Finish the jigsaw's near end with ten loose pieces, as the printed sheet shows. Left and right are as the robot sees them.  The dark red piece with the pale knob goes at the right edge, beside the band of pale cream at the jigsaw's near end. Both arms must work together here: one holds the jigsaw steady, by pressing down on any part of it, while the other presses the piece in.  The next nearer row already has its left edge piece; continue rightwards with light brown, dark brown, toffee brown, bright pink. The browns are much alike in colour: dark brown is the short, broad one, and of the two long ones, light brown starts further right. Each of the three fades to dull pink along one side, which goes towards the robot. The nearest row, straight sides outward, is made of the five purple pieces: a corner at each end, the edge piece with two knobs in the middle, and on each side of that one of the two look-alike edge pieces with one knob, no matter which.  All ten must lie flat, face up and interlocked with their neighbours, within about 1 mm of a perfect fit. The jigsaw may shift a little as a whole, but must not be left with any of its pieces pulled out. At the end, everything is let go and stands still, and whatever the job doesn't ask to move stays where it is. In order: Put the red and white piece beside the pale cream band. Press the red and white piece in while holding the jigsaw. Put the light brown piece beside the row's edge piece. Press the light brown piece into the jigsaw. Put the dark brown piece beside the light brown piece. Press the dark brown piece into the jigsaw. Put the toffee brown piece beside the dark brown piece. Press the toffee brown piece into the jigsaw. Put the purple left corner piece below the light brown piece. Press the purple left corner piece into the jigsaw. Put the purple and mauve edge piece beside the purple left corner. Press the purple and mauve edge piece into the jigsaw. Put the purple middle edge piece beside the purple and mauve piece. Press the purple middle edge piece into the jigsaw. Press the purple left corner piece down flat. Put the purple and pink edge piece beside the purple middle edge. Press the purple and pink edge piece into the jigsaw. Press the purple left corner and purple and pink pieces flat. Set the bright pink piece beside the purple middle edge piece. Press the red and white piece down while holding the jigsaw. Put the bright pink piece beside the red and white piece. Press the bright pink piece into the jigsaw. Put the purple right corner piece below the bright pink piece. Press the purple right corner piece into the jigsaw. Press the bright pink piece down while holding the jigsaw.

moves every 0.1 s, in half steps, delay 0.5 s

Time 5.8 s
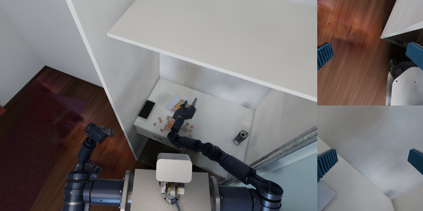C559 R557785431549503587556422471092e566748326 L405807374499597526600502497092e384785317

Re504494506
Re504492506
Re502492504
R500500502e506496508
R498502506500498502500e506496506
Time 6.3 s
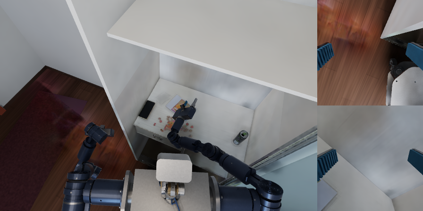C559 R557785431549503587556423471092e566748326 L405807374499597526600502497092e384785317

R499506510500496504500e504494506
R495504516500494504500e504498502
R489508521500492504500e502504500
R488510527500490506500e500510496
R484512529501488508500e500508496
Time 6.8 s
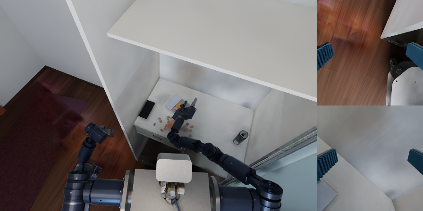C559 R557786431548503587557423471092e566749326 L405807374499597526600502497092e384785317

R482512531500486506500e500512494
R480514533501486508500e500516494
R476516536499484508500e499518492
R478516535499484508500e499514492
R476516536499482510500e500516494
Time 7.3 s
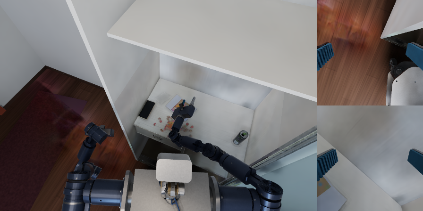C559 R554788436541506591563426476092e566749325 L405807374499597526600502497092e384785317

R472514534497482508500e502512494
R470518530495480508500e497514492
R472518528495480508500e499516492
R469522524493480508500e497514490
R469520520491480509500e495514488
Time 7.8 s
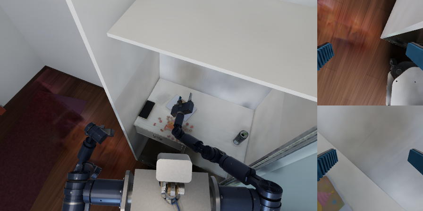C559 R548791446527509596572432486092e566752323 L405807374499597526600502497092e384785317

R471522514488480507500e499520486
R475522510486480505500e501520486
R474526502484480505500e499520484
R478526495484482505500e499520484
R481528489482482503500e499520486
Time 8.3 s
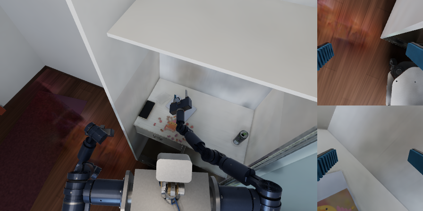C559 R539795454507515599580440504092e566756321 L406807374499597526600502497092e384785317

R485528483480484503500e499520484
R490530475480486501500e499518484
R498530470480486499500e503522484
R500532464476488500500e501518484
R505530458474492500500e499516484
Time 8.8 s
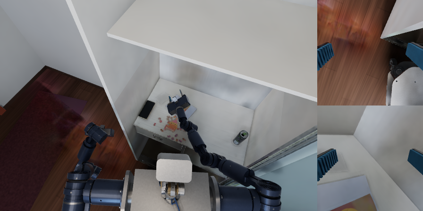C559 R529799454486528595581449527092e565761317 L406807374499597526600502497092e384785317

R511532453476492498500e499518482
R517530449476494498500e499518482
R520532443474496496500e499516482
R524528440474498496500e501514484
R528528438474500496500e501514484
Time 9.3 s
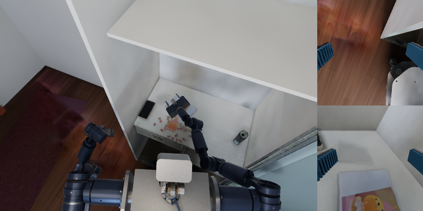C559 R522803446470544585578460548092e565765313 L406807374499597526600502497092e384785317

R532526436474502494500e499514484
R536524434474504494500e499514484
R538522431476504496500e499514482
R540520431476506496500e501514482
R542518435476508494500e501510486
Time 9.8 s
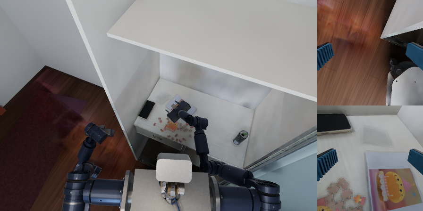C559 R521807430464562570574473562092e565770308 L406807374499597526600502497092e384785317

R540518435478508493500e499510486
R540516437480508495500e499510486
R540512443482508495500e499510488
R539512445482510495500e499508490
R537512450482510495500e499506490
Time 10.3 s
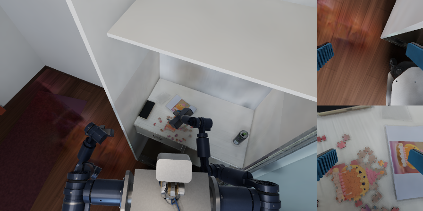C559 R524809411465576554573486567092e565773304 L406807374499597526600502497092e384785317

R537512456484508495500e499506492
R536510464488510495500e499506492
R532510470490510495500e499506492
R531510476490508497500e500504494
R529512484492508497500e500502496
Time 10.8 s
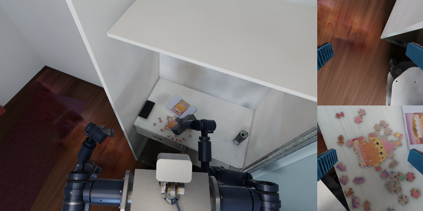C559 R528809393467585542575496566092e565775301 L406807374499597526600502497092e384785317

R528512494496508496500e500502498
R526512502498506496500e500502498
R524512504498506496500
R524512504498506496500
R524512504498506496500
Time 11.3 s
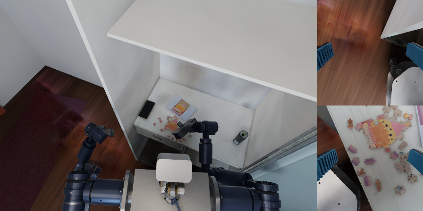C559 R531808384469589535576501565092e565776299 L406807374499597526600502497092e384785317

R524512504498508498500
R516508503
R508504501
R504502500
hold
hold
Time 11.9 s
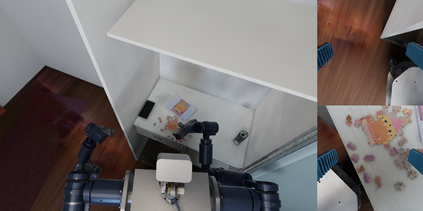C559 R532809383471589534577501563092e565776299 L406807374499597526600502497092e384785317

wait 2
L526502494502508500460
L552504491504516498460
L581506485506522498460
L603508479506528498460e510504505
L607510477506528498474e508500507
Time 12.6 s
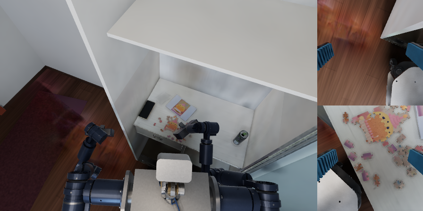C559 R534810383472590534578501562092e565777298 L406807374499597526600502497092e384785317

L607510473506528498492
L606510471506524498500
L604512469506518498500
L605514477506516498500
L607516487506516498500
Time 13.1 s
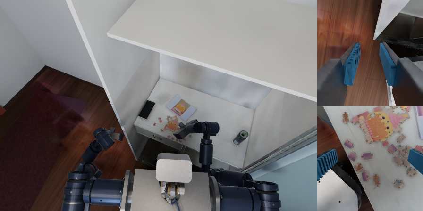C559 R534810383472590534578501562092e565777298 L425809371506595530598501478022e389787317

L598518522506510496500
L590518552506508496500
L575516573506508496500
L566518586504506496500e551488515
L558518593504504498500e553486517
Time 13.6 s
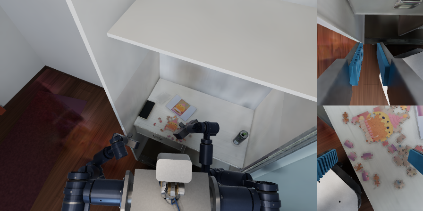C559 R534810383472590534578501562092e565777298 L454812364514593533591501459018e400789318

L554516595506502496500
L552516597506502496500
L550516597504502496500
L543510581504502496500
L534512564
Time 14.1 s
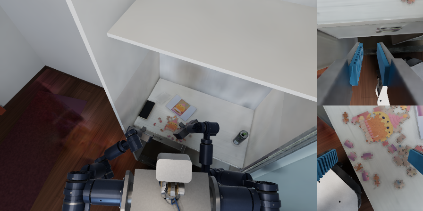C559 R534810383472590534578501562092e565777298 L475818381520591536588500453018e412786323

L527512544504500498500
L518512529
L509510513500498500500
L504506504
hold
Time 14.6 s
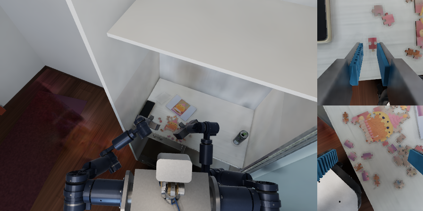C559 R534810383472590534578501562092e565777298 L488823405523589539587499451018e421778331

hold
hold
hold
L500516498504494500500
L502532496506488500500
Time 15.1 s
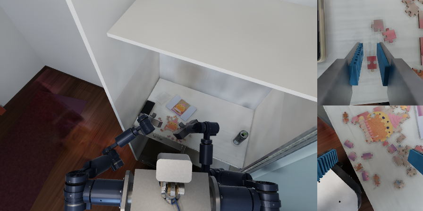C559 R534810383472590534578501562092e565777298 L491825410524589540588499452018e424776333

L500524496504494500500
L500510498
L500504498
L500502498500498500500
hold
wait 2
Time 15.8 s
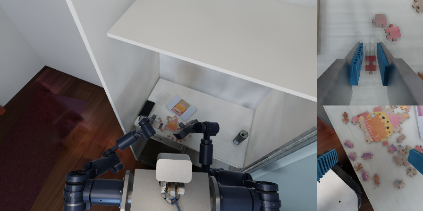C559 R534810383472590534578501562092e565777298 L492829410522587544590499457018e425778331

hold
L502504500
L502506500
L502504498
hold
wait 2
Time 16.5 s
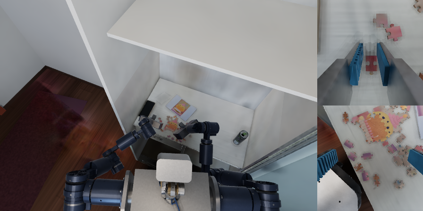C559 R534810383472590534578501562092e565777298 L491830410522587544590500457018e425779330

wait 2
L500500500500500500483
L500500500500500500483
L500500500500500500494
L500500500500500500494
L500500500500500500494
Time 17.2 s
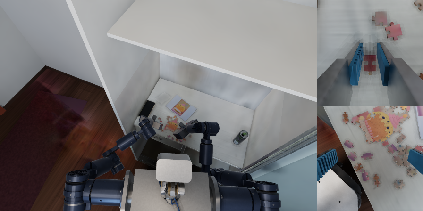C559 R534810383472590534578501562092e565777298 L492831410521587544590500457018e425779330

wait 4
L502494504
L504488508502502500494
L512482495504516500494
L519478481502530500494
L526484466498548500494
L533486458498560500494
L535494456498562500494
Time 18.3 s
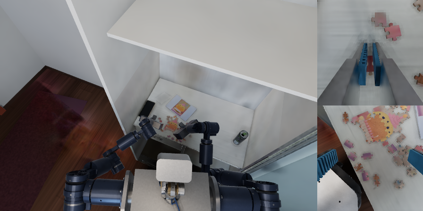C559 R534810383472590534578501562092e565777298 L492830410521587544590500457007e425778330

L535498458500562500494
L535498456500562500494e499480518
L535498454498562500494e511474519
L533498454500562500494
L533498454500562500494
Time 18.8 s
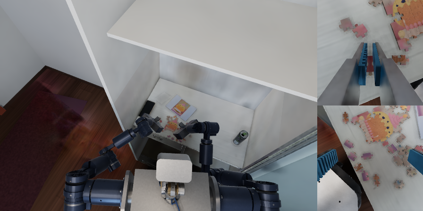C559 R534810383472590534578501562092e565777298 L499826402538587532565500424007e420776334

L527502458502550500494
L524506462504540500494
L516512475504530500494
L511514485502520500494
L506512494500512500494
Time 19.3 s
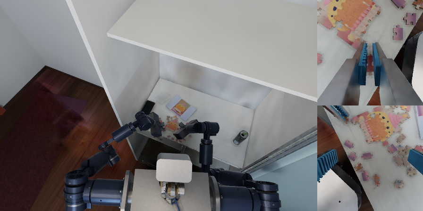C559 R534810383472590534578501562092e565777298 L509826390549587505508501400007e420769340

L502508500e516500495
Le512504493
hold
hold
hold
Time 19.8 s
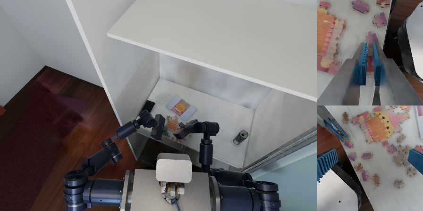C559 R534810383472590534578501562092e565777298 L513829382548587492477503403007e425765342

L500502502496500502494
L500506502494500502494
hold
L500502500496500502494
hold
hold
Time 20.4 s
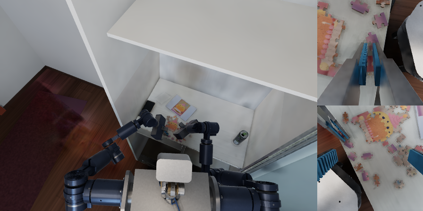C559 R534810383472590534578501562092e565777298 L514830382548587490476502403007e426765342

hold
hold
L500502500500500500514
L500502500500500500510
hold
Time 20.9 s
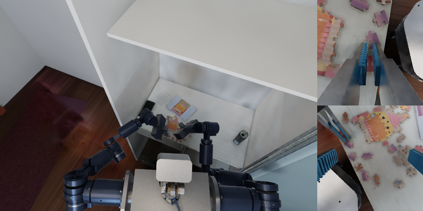C559 R534810383472590534578501562092e565777298 L514830382547588488476500403007e429763342

hold
hold
hold
hold
hold
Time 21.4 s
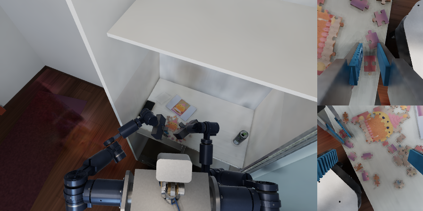C559 R534810383472590534578501562092e565777298 L514831382547588488476499403018e429762342

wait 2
R500500500500500500460 L502492504
R500500500500500500460 L506486508504500498500
R482510501500486500460e531510520 L490480507502484498500
R462520502500472500460e542510529 L470478502500470500500
R442534504502460500474 L450482501500456502500
R428542505502450502492 L436484502500442502500
R424544503500448502500 L430492502500438502500
R424544503500448502500e517472549 L434490500500440500500
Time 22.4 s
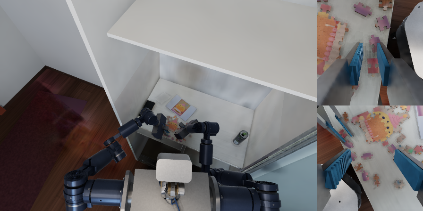C559 R533811383471590533577501564049e565777299 L514828383548587490479501402018e427763342

R434536500502460502500e515474541 L430488502500438500500e480554443
R446526497502474502500 L430486500500438500500e496548442
R464522498502482500500 L432484500502440502500
R480522499500488500500 L430486500500440502500
R492514501 L444488502498452502500
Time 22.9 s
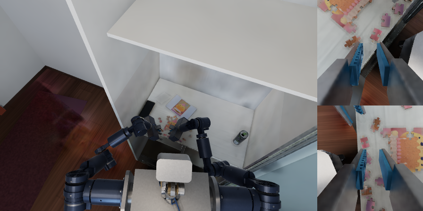C559 R515821383458589519543501590017e571775307 L499823385546588514529500404017e413777333

R500510500 L458490501500464502500
R500504502e517500509 L470492500500472500500
Re517500511 L478496499500480500500
L488498499500490500500e511506487
Le509504491
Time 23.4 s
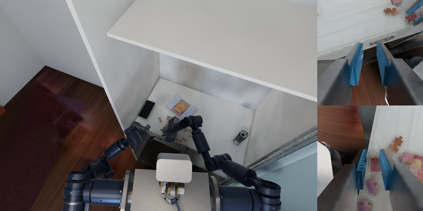C559 R506828383455589511523500597016e572770313 L480819385530588536577500436017e411788321

hold
hold
hold
R500508502500498500500
R500514504500496502500
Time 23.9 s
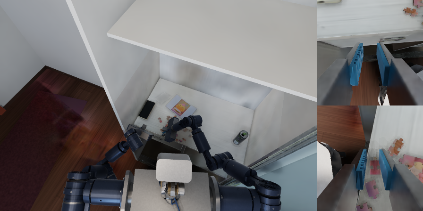C559 R505828383454588511523500597016e574769315 L474818385523588541588500452017e414790318

R500510504
R500506504
R500504502
R500502500498498500500
Re509496509
Re508500505
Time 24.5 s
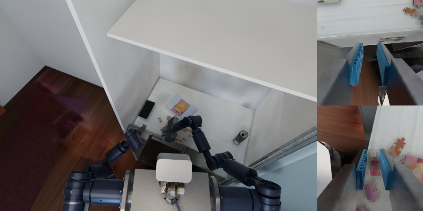C559 R505830383454588510521500598016e574769315 L474818385523588541588500452017e414790317

hold
hold
hold
R500500500500500500484
R500498500500500500484
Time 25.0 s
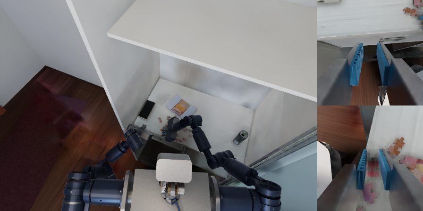C559 R505831384453588509521501598016e575768317 L474818385523588541588500452017e414790317

R500498500500500500494
R500500500500500500494
R500500500500500500494
hold
R498492506502500500494 L525504512500512500500
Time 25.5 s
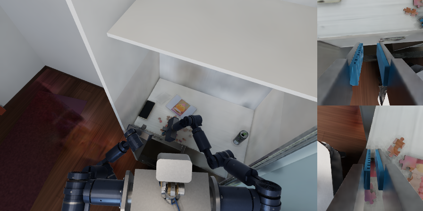C559 R505831384453588509521501598007e575768317 L474818385523588541588500452017e414790318

R497486510504500502494 L548510525500522500500
R513480511500506502494 L575514537500532500500
R531476510496512500494 L595516546500542500500
R557484516498522500494 L599518550500544500500
R577494521500530500494 L599516550502544498500
R569500518500526498494 L585512541504536500500
R557502514500522498494 L570508534506528502500
R539506510500516498494 L548514523506518502500
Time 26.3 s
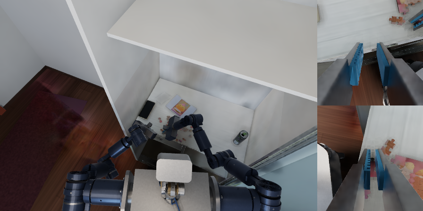C559 R507827386453588512524500597007e577769317 L487821390530589535576500435017e417785324

R524514504500510498494 L533514516508512501500
R510512503 L516512507504508502500
R502510502 L506506502
R502502502
hold
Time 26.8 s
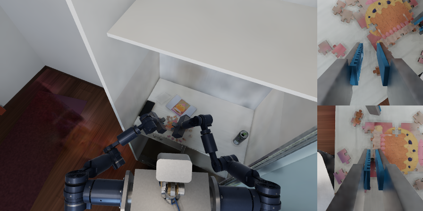C559 R523826391457588521545500589007e583776314 L509825401540588526549503413017e427772335

hold
hold
L502502502
L502504504
L502502504
